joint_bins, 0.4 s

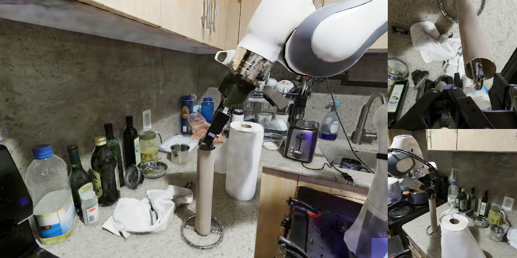R joints 15 -32 5 -159 5 151 -5, 424 150 313, 38 14 -91, -34 94 0, 46. Camera 221 561 486, 49 -81 -32, -85 -53 2

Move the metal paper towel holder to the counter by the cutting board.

128 130 128 128 128 129 129 16
